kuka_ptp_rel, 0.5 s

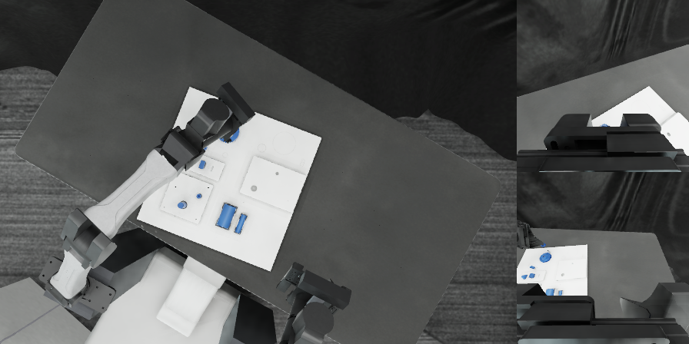R joints 1 73 73 -42 0 -1, 337 -246 227, 74 1 -67, 2 -100 1, 74. L joints -16 134 118 -25 4 5, 584 77 96, 70 -27 -66, -38 -93 -2, 12. Camera 442 -57 1194, 4 2 -100, 47 -88 0

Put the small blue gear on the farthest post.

L: PTP_REL {A1 0.68, A2 0.73, A3 -1.85, A4 2.18, A5 0.25, A6 0.40}
L: GRIP(0.0)
